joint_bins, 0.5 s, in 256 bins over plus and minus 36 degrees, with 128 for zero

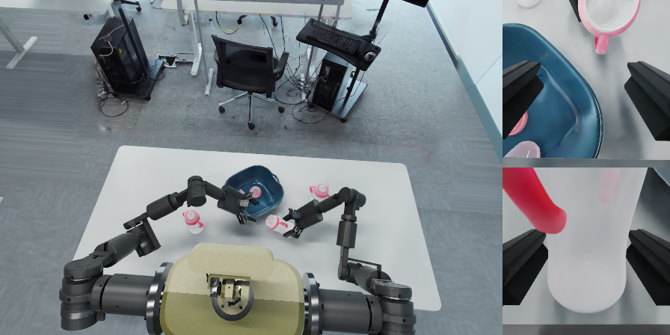R joints -72 85 98 -90 43 118 -85, 369 -169 75, -15 60 -78, 99 9 -11, 63. L joints -123 -90 150 -96 -44 73 33, 405 -31 146, 3 -66 -75, -98 14 -15, 66. Camera -80 -42 1289, 53 3 -85, 7 -100 1

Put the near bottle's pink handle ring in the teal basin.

128 128 128 128 128 128 128 74 126 131 131 121 120 131 137 223
